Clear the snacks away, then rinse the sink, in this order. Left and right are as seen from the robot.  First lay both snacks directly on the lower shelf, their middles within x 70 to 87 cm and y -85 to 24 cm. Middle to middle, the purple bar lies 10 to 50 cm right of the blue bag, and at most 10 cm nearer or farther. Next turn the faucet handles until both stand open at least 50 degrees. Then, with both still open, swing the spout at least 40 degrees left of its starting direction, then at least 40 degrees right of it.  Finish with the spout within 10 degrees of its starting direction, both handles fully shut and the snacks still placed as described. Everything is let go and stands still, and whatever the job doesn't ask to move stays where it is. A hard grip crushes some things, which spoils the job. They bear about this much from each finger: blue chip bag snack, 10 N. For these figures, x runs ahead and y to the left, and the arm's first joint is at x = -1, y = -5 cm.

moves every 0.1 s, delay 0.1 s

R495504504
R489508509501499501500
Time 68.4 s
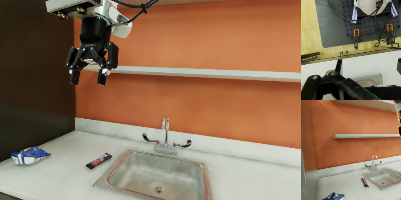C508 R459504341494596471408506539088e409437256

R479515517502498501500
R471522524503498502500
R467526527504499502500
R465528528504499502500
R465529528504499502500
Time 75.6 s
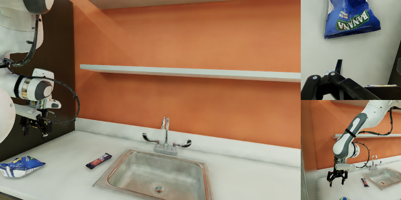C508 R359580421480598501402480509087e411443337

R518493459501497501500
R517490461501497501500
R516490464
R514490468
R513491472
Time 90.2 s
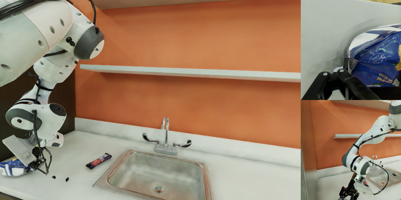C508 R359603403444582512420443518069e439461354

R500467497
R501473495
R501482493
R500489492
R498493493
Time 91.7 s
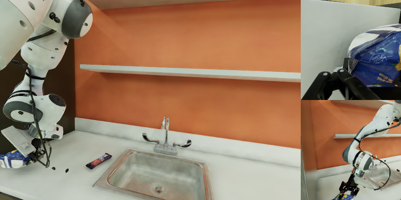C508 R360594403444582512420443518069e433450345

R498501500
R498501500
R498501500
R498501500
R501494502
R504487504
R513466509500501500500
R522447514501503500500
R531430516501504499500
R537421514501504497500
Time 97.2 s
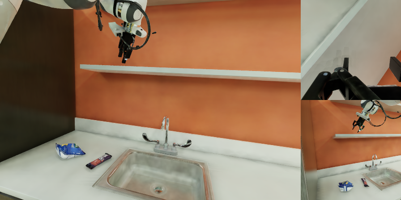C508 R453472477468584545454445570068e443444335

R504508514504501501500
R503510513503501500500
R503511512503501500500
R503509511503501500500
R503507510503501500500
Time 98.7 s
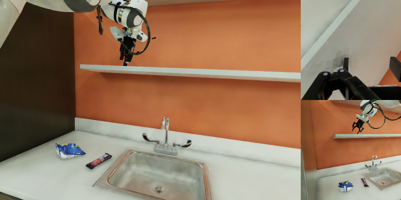C508 R455475481469582547454443569068e443445336

hold
hold
hold
R499495495500500500519
R497491490500500500519
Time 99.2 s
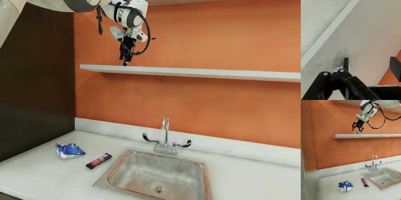C508 R454475481468582548454443568071e443444335

R491485478500500500516
R486481466500500499507
R485482460
R481488453499499497500
R478494449499499497500
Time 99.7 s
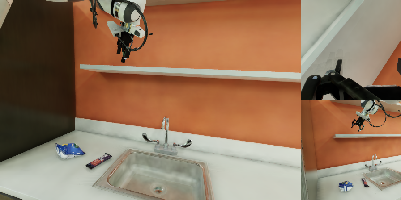C508 R450468475466581549454441566088e439440329

R475500446499498496500
R481503455499499496500
R480507455499499496500
R477510454500499496500
R475511453500499496500
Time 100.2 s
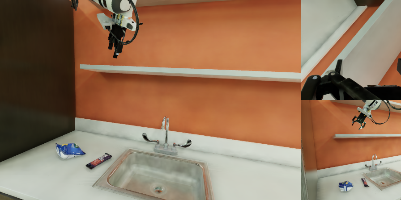C508 R440466462465581548451441564088e431433316

R474519453499499495500
R473525453499499494500
R477526460499499494500
R479534467498498494500
R480540473497498494500
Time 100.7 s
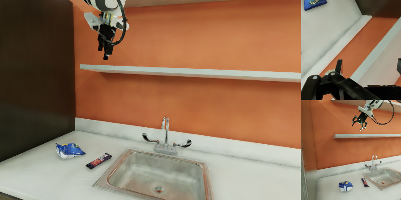C508 R431472450467583546446444563088e421429305

R481543478497498494500
R481547483497498495500
R482548486497498495500
R483549487497498495500
R486538489497498495500
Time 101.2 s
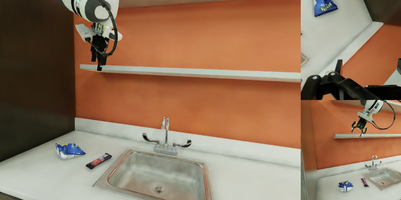C508 R425489445469586541443449564088e418428302

R487538490497498495500
R486539491497497494500
R485544491497497493500
R488538493497497494500
R488540494497497494500
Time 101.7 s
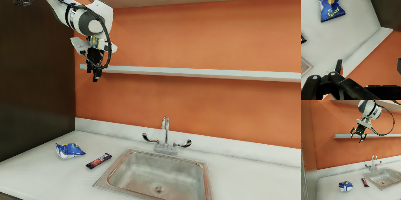C508 R420503443470588538440452564088e417429302

R489542494496496493500
R488546495496496493500
R489539496496496494500
R488540496496496494500
R487541496496496494500
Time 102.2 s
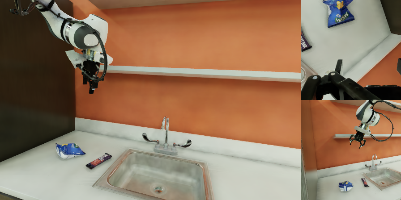C508 R417518441472590533437457564088e418429305

R486545496496496493500
R487537497497497494500
R486538497497498495500
R486539497496498495500
R485544496496498494500
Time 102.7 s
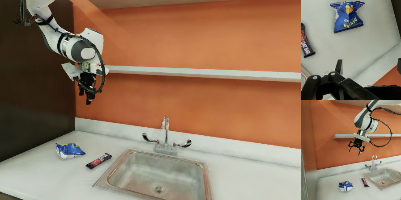C508 R413533439474592528432462563088e421430311

R486536498496498495500
R485538498497498496500
R485539498497498496500
R484543497496497495500
R485535498497498496500
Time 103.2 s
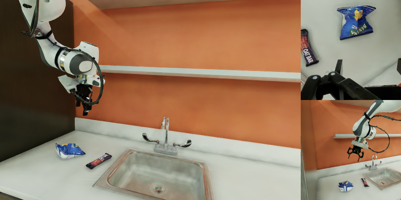C508 R409548437477595523429468563088e424432318

R484536499497498496500
R484538499497498496500
R483542498496497495500
R485535499497497496500
R486534500497498497500
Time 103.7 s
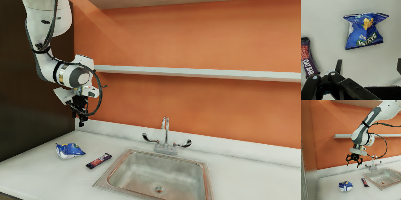C508 R405563435480596518426473562088e428436326

R488531501498498497500
R489528502498498497500
R489524503499498497500
R489519504
R490514505499499498500
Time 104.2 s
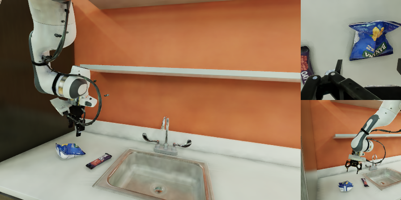C508 R402575434482597515424476561088e429440333

R491510506
R493508506
R493507507
R493507506500499498500
R492508506
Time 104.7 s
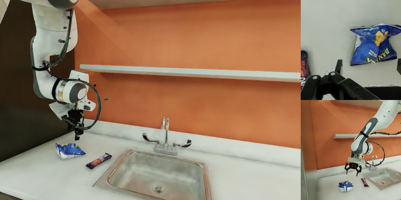C508 R401579433482597513424478561088e429442336

R493506506
R493503506
R494501506
R495499506
R495498506
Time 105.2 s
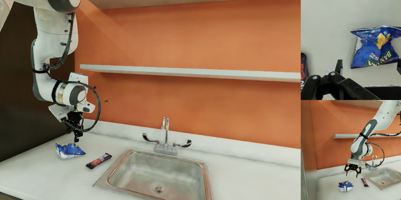C508 R400581433482598513424478561088e429443338

R495498506
R496498505
R497499504
R498500502
hold
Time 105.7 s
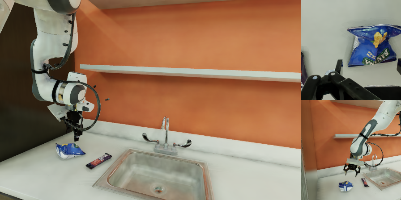C508 R399580435483598514423479560088e429443338

hold
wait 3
R499502500501500501500
R498505501502501502500
R496513504507504507500
R494520506511506511500
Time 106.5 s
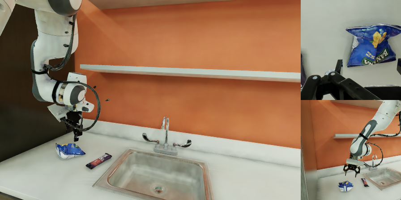C508 R398581436483597515423477560088e430445339

R493528504513508515500
R495533503514508517500
R496534504514508517500
R496533505514507516500
R497524504510505512500
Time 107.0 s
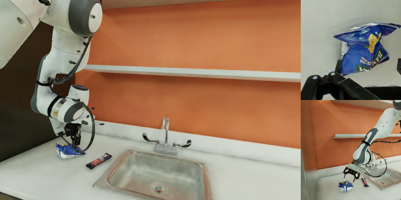C508 R395591439467588534437452561088e442454347

R497521504507504508500
R497517504505502505500
R497514505504501503500
R498510505504501502500
R500509504503500501500
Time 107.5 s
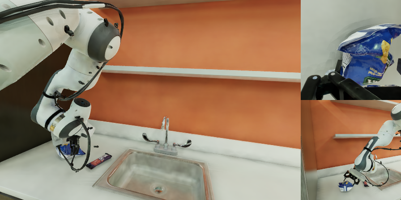C508 R393598440461583540444444561088e452465352

R501509503
R501509502
R502508502
R502508502
R502509502
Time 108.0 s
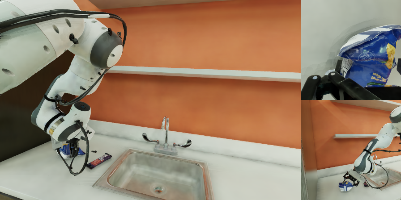C508 R392601441460582541445443561088e453469354

R502507502
R503506501
R504504501
R506503500501499497500
R506503500501499497500
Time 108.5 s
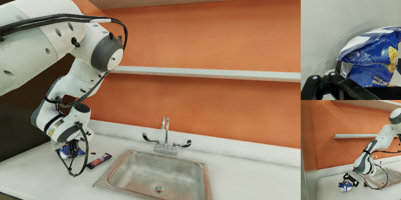C508 R391602441459582541446442561088e453470355

R506503499501499497500
R505503499
R504502499
R502500499
hold
